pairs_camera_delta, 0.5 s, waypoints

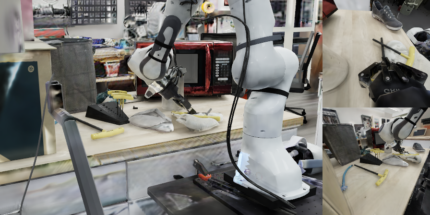R 129 17 1489, 72 64 27, 26 12 -96, 11. Camera 415, 0 -97 -25

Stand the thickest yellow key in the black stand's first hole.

position x=+3 y=-18 z=-5 rotation rx=-2.3 ry=-2.3 rz=+8.2 grip=-11
